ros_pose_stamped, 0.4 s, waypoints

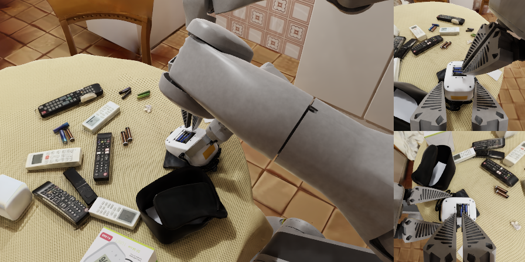R 574 -24 88, -16 31 -94, 99 9 -14, 15. L 527 -7 63, 50 5 -86, 10 -99 0, 92. Camera 90 507 865, 44 -50 -75, -75 -66 0
right_pose: {position: {x: 0.5737, y: -0.0238, z: 0.0877}, orientation: {x: -0.672, y: -0.718, z: -0.059, w: 0.169}}
right_gripper: {position: 0.0146}
left_pose: {position: {x: 0.5273, y: -0.0071, z: 0.0634}, orientation: {x: -0.964, y: -0.048, z: -0.259, w: 0.015}}
left_gripper: {position: 0.0923}

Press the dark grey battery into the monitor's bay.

right_pose: {position: {x: 0.5738, y: -0.0235, z: 0.0879}, orientation: {x: -0.671, y: -0.718, z: -0.063, w: 0.177}}
right_gripper: {position: 0.0156}
left_pose: {position: {x: 0.5274, y: -0.0073, z: 0.0634}, orientation: {x: -0.964, y: -0.048, z: -0.260, w: 0.015}}
left_gripper: {position: 0.0526}
